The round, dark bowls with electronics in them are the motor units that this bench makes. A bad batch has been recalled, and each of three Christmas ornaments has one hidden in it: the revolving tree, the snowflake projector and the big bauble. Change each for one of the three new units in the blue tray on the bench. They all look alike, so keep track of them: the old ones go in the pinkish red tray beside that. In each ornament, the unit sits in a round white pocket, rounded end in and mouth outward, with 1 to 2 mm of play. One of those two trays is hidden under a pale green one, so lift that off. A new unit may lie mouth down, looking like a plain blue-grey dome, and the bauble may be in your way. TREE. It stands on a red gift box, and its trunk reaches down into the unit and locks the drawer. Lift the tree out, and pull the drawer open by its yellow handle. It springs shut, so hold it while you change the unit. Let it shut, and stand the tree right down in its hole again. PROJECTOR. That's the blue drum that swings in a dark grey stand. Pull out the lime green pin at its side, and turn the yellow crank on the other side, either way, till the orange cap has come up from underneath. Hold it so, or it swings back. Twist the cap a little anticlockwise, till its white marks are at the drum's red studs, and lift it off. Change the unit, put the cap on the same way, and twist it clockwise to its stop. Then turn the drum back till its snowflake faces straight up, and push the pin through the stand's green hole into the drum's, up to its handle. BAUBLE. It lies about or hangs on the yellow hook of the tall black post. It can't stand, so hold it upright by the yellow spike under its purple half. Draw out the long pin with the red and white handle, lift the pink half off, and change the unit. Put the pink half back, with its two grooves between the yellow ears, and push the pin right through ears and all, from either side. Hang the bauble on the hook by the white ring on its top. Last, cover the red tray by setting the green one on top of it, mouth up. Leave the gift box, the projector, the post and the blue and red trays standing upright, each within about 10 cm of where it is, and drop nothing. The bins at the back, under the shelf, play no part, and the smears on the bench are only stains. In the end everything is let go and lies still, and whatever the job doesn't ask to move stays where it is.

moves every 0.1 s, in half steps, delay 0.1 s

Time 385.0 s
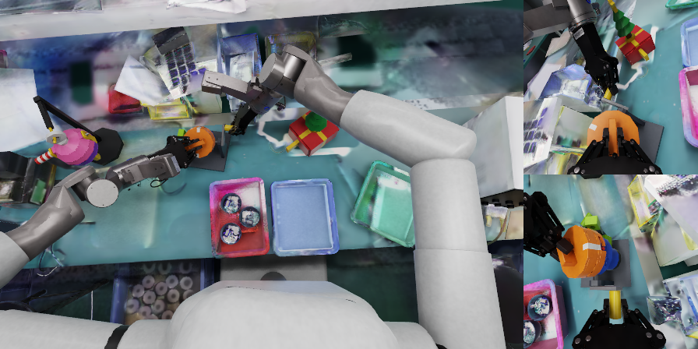C574 R477690335449585492514517597018e568609289 L457681322568545558532553421012e377607226

L500500500500500500490
hold
hold
hold
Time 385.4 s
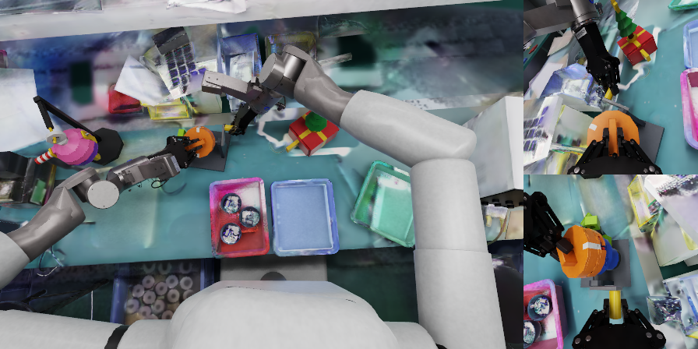C574 R477690335449585492514517597018e568609289 L457681322568545558532553421012e377607225

hold
L500500500500510507490
L501500498503522515490
L500500500505528519490
L500500500500500500490
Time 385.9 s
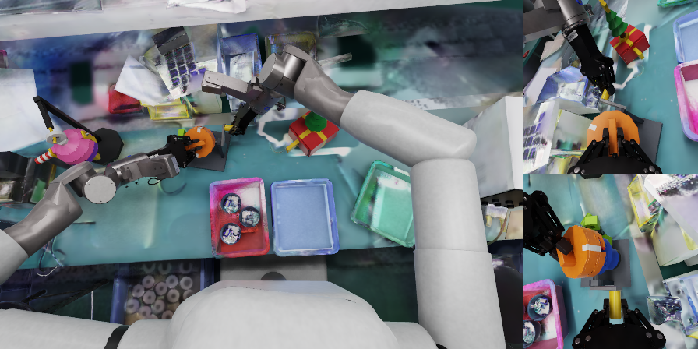C574 R477690335449585492514517597018e568609289 L457681322570549552521555419013e377606226

L500500500500500500487
L501500494501506503488
L501500498501506503488
hold
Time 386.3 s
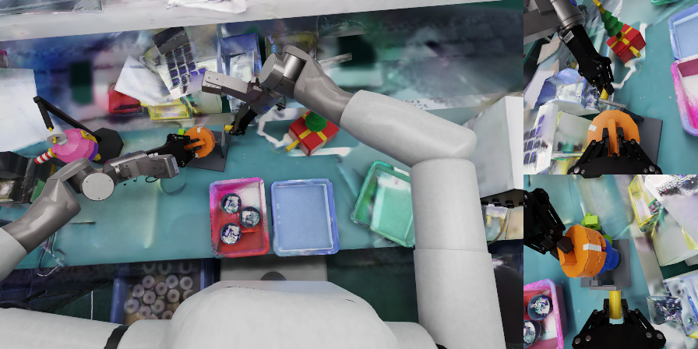C574 R477690335449585492514518597018e568609289 L457681322570550551519556419013e377606227

hold
hold
hold
L501500498499498495490
L498498499495494488490
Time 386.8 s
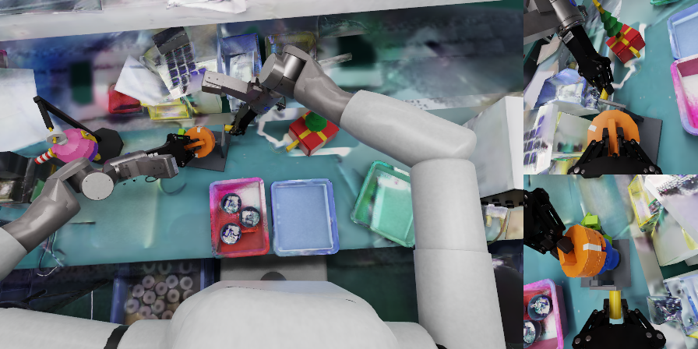C574 R477690335449585492514518597018e568609289 L457681322570550551519556419013e377606227

L497498498493492484490
L495498497493492484490
L496502500496496491490
L496506502
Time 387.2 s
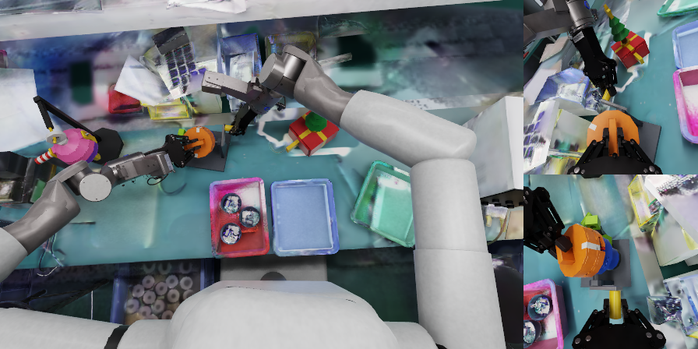C574 R477690335449585492514518597018e568609289 L456681322573545552527550418012e377607227

L498506503
L499506502
L499506502
L499506502
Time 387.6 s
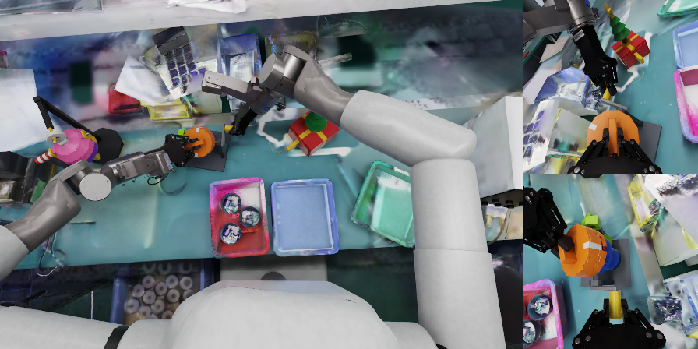C574 R477690335449585492514518597018e568609289 L456681322573545552527550418012e377607228

L499504502e499508497
L499504502e499508495
L497504501
L500500500
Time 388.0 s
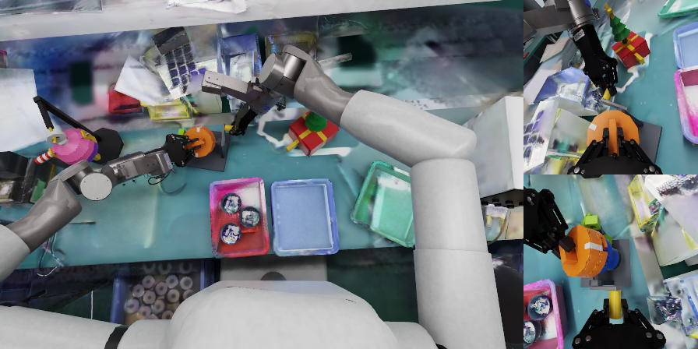C574 R477690335449585492514518597018e568609289 L456682323574544552528550418012e377608228

hold
hold
hold
hold
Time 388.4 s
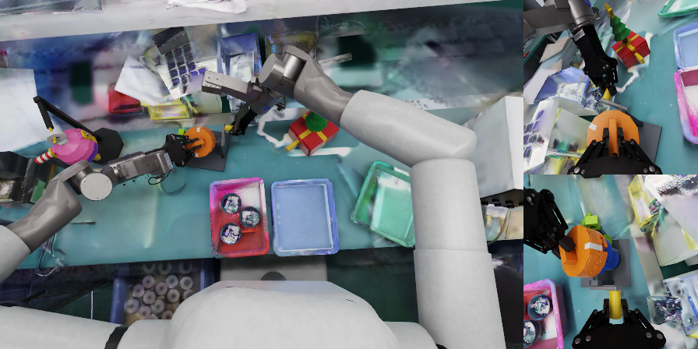C574 R477690335449585492514518597018e568609289 L456682323573544552528550418012e377608228

L497502501
L495504501
L496504500501506503490
L497504501501510505490
L497502501501516510490
L497502501503520515490
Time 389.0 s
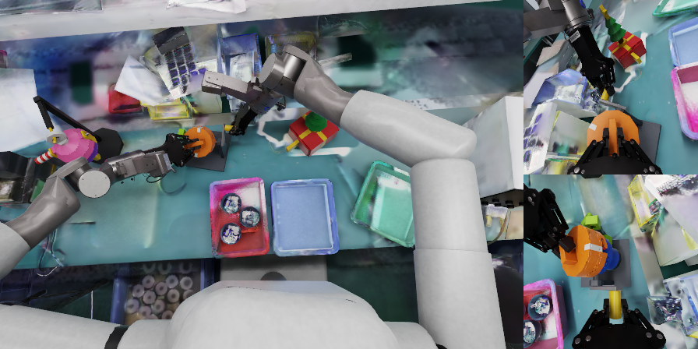C574 R477690335449585492514518597018e568609289 L456682322575546548522551417012e378607229

L497502501503524515490
L497502501503524515490
L498502503502520513490
L499500502502516513490
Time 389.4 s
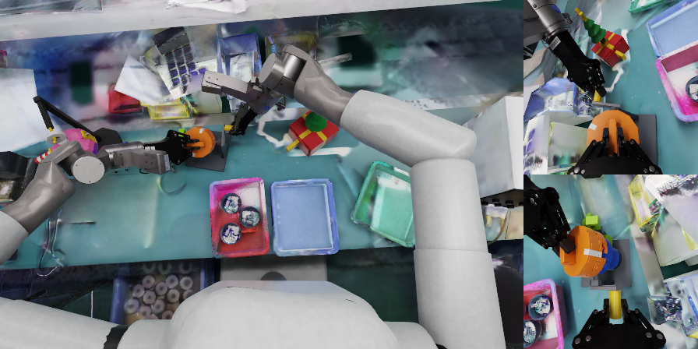C574 R477690335449585492514518597018e568609289 L456682322577553535501554416012e378607233

L497502501501512510490
L496502502502510508490
L496502502500510507490
L498502503501508505490
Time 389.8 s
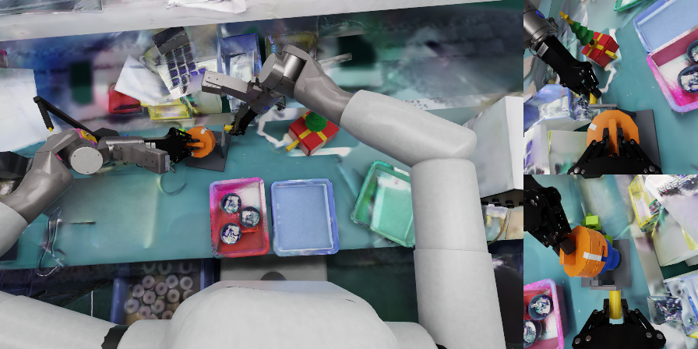C574 R477690335449585492514518597018e568609289 L456682322576558528489554417012e379606236

L498500503501506505490
L497502501501506505490
L500500500500500500490
L500500500500500500490
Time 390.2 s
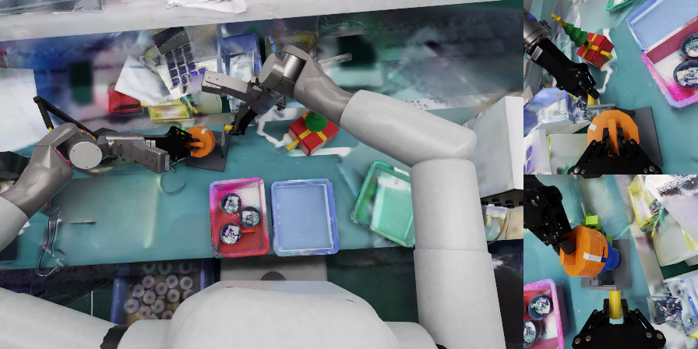C574 R477690335449585492514518597018e568609289 L456682322576560525484555418012e380605238

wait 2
L500500500500500500524
L500500500500500500524
L500500500500500500519
hold
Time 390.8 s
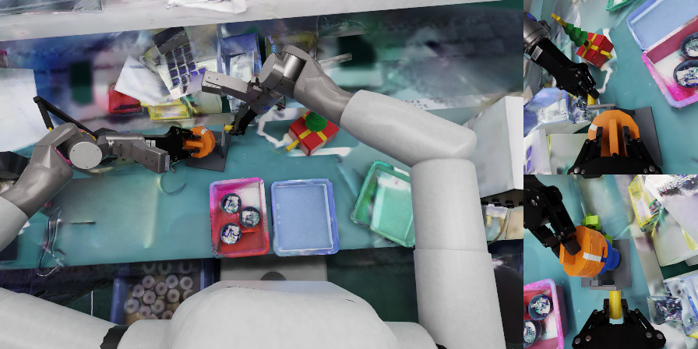C574 R477690335449585492514518597018e568609289 L456682322576560525484555418032e380605238

hold
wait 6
L499482490
L497466477
L494426487
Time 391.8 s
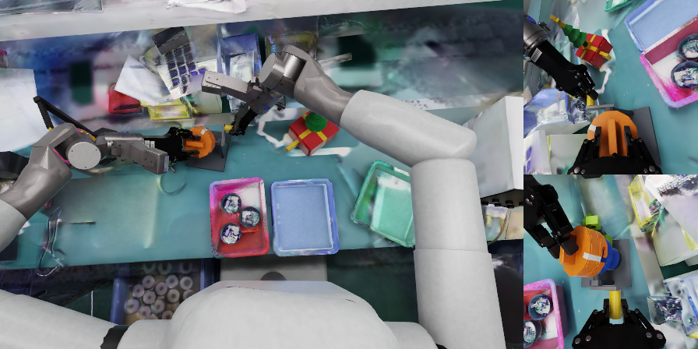C574 R477690335449585492514518597018e568609289 L456681320575561525483554418035e379605236

L489398498
L476386509504504514500
L464392507505510528500
L456388512504512533500
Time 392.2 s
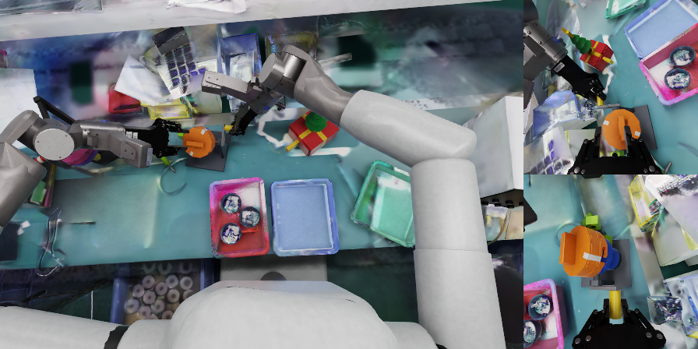C574 R477690335449585492514518597018e568609289 L452663318571567522477551417035e378603229

L447394511504510533500
L469434514505504519500
L492474509
hold
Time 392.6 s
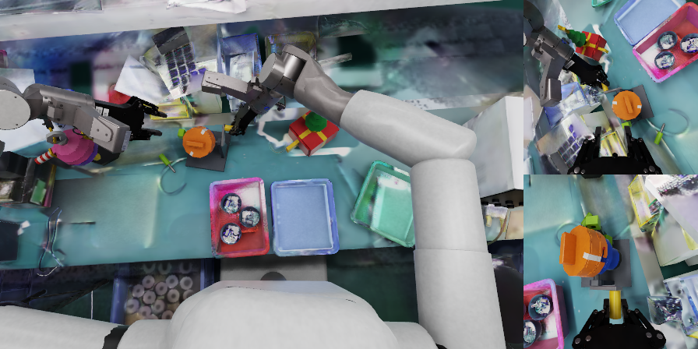C574 R477690335449585492514518597018e568609289 L444647320560578519464548420035e378600230

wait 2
L496512502498500503500e500500504
L487544506497500512500e504496514
L474588508494502526500e507494527
L464622507492504537500e511494541
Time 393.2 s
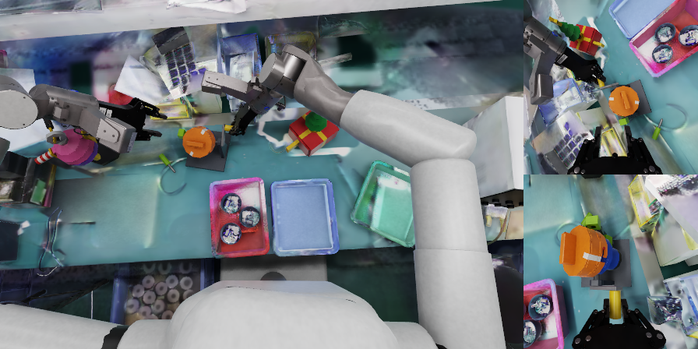C574 R477690335449585492514518597018e568609289 L442653321553582519460544420035e378600232

L453642505493508544500e515496550
L445652498491512551500e518500557
L443650495493516552500e521504559
L446638489495522548500e522508557
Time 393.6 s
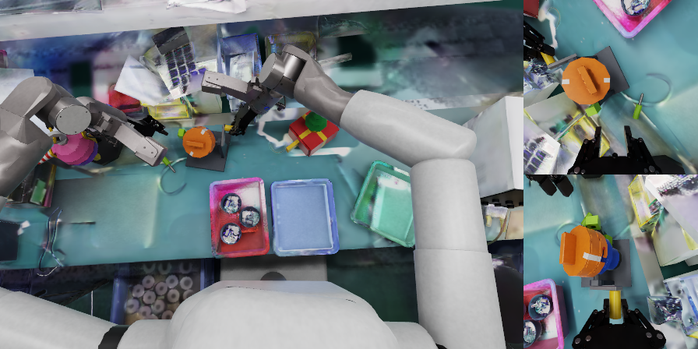C574 R477690335449585492514518597018e568609289 L430681323523596514442525422035e381599241

L450620487496524542500e524510551
L459598490498522536500e521512544
L470572492498520527500e517510535
L486544492498512515500e511508520
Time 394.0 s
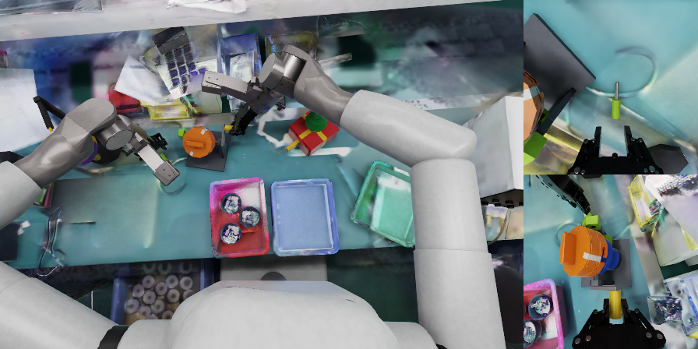C574 R477690335449585492514518597018e568609289 L421701322497599512428506431035e385600250

L496520495497504505500e504504509
L499506497
hold
hold
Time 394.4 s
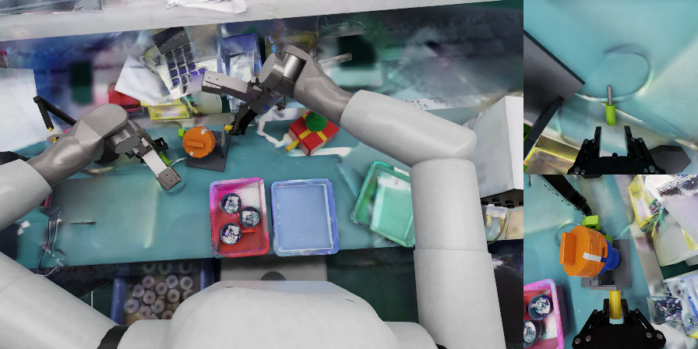C574 R477690335449585492514518597018e568609289 L419706322491599511424501435035e387601253

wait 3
L502508501500496500500
L501514503500490500500
L501516505500490500500
L503512506500494500500
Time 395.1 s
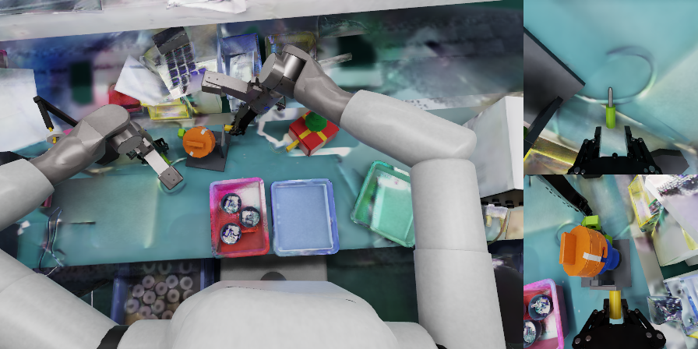C574 R477690335449585492514518597018e568609289 L419708322491599510427500432035e387602254

L502510504
L503512502
L502512501
L501510503
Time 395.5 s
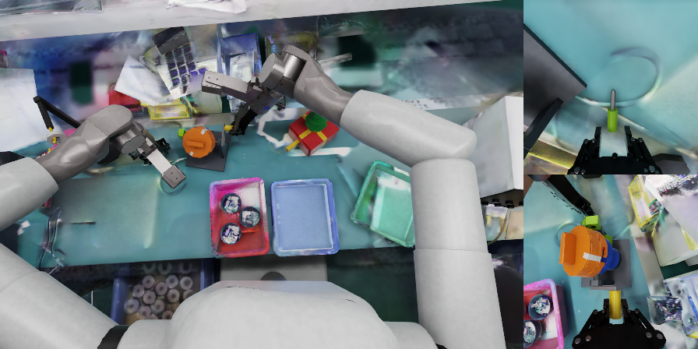C574 R477690335449585492514518597018e568609289 L419710322491599510428500431035e388603255

L499510502
L500510500
L500510500
L499510502
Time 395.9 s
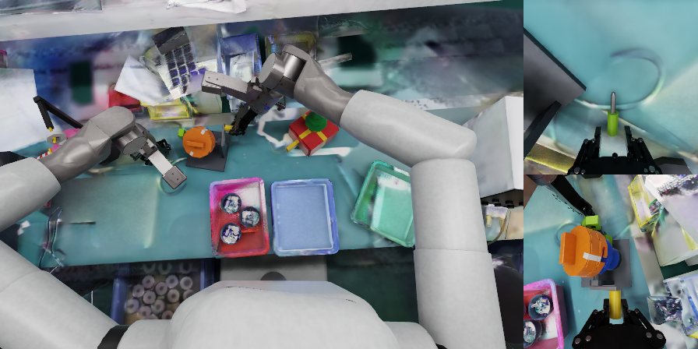C574 R477690335449585492514518597018e568609289 L419712322491599510428500431035e388603256

L499510502
L500508500
L502508501
L501510503
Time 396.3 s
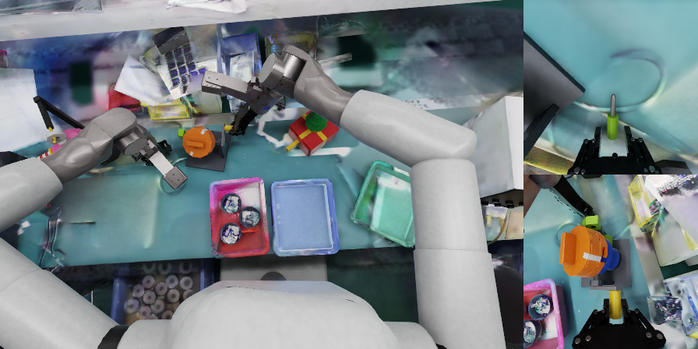C574 R477690335449585492514518597018e568609289 L419713322491599510428500431035e389604256

L499510502
L500510500
L500506500
L500504500502500501465
